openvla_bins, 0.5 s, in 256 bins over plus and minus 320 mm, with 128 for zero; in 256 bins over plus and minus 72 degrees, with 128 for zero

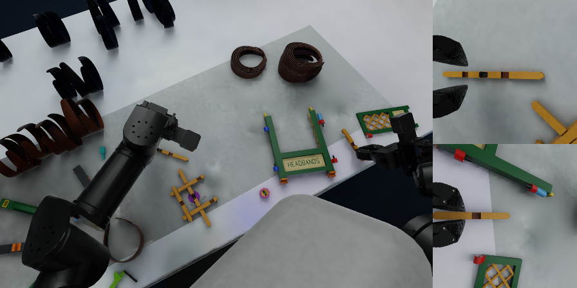R 492 22 897, -20 -10 98, 92 -36 15, 12. L -215 3 883, -24 29 93, -33 87 -36, 30. Camera 872, 0 -38 -93

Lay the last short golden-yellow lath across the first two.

97 132 103 135 122 135 0 128 128 128 128 128 128 83
